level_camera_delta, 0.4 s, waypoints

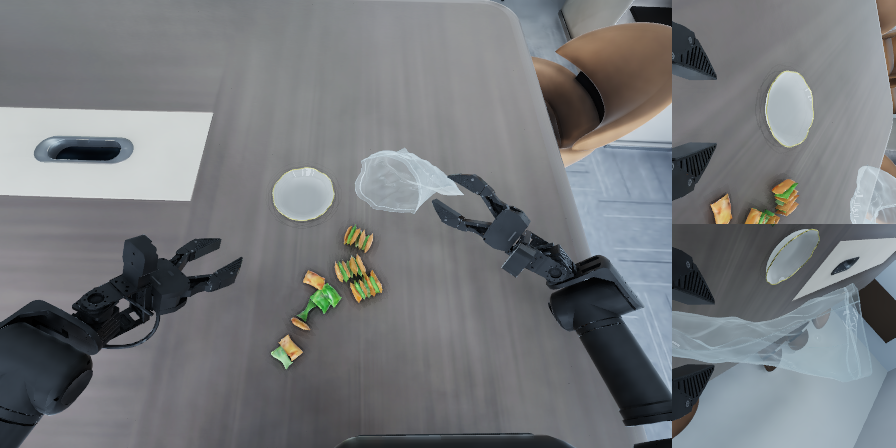R 235 621 377, -73 10 68, 38 -76 52, 58. L -227 657 244, 51 59 63, 78 0 -63, 60. Camera 756, 0 90 43, 100 0 0

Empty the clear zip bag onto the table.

R508515504441500543460 L500500500500500500501
